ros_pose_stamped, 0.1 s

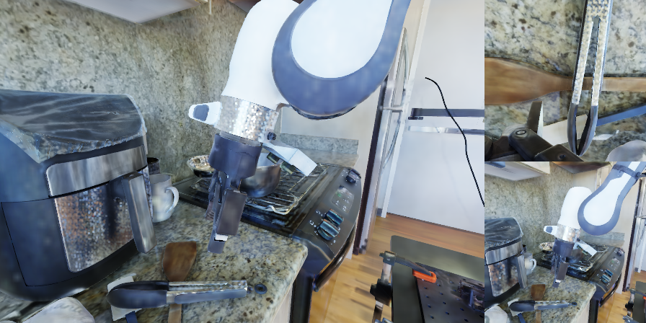R 476 204 126, 20 19 -96, -69 72 0, 88. Camera 269 446 334, 51 -82 -25, -85 -53 1
pose: {position: {x: 0.4759, y: 0.2043, z: 0.1262}, orientation: {x: -0.369, y: 0.919, z: 0.052, w: 0.127}}
gripper: {position: 0.0881}

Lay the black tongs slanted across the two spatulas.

finished: true
